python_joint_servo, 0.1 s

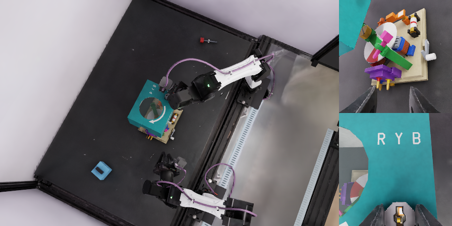R joints 51 106 112 -69 26 45, 330 -17 263, 60 4 -80, 0 -100 -5, 25. L joints 12 62 29 -27 60 101, 238 203 131, 41 -80 -43, -78 -7 -62, 27. Camera 192 275 1369, 9 -20 -98, -90 -43 0
right.servo_j([0.894, 1.845, 1.962, -1.208, 0.460, 0.786])
right.gripper.move(0.025)
left.servo_j([0.210, 1.088, 0.499, -0.467, 1.046, 1.762])
left.gripper.move(0.027)

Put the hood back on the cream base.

right.servo_j([0.931, 1.853, 1.945, -1.253, 0.499, 0.835])
right.gripper.move(0.000)
left.gripper.move(0.026)
